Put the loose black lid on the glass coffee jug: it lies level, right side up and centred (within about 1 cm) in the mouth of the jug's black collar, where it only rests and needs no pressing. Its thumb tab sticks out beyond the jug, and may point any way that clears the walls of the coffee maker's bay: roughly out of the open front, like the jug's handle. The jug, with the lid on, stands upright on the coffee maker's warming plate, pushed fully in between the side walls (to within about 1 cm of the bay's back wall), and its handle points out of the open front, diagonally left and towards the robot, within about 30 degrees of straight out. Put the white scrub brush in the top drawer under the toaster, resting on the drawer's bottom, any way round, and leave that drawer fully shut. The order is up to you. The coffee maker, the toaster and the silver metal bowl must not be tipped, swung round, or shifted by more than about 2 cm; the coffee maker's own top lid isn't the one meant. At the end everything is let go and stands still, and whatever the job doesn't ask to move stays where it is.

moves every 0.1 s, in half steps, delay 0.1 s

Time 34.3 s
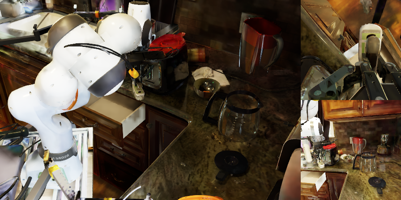C535 R485695552497600502404498472017e460600437

R445524534495518494490
R440526537495520494490
R432530543497522495490
R444526531497518493490
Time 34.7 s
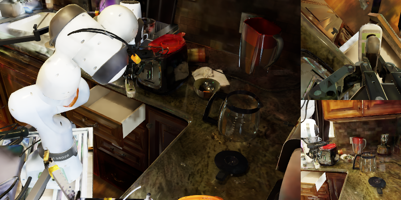C535 R476698559497600502402497480017e460596445

R443530529495518494490
R439534531495520494490
R431538537497522495490
R444534526497516495490
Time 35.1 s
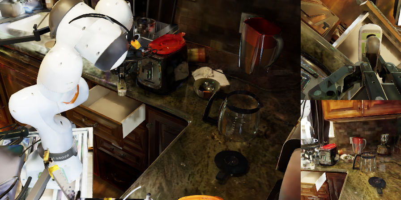C535 R465701567497600502401497489017e459592454

R444536526495518494490
R440538528496520495490
R433542536496522495490
R448538526496516495490
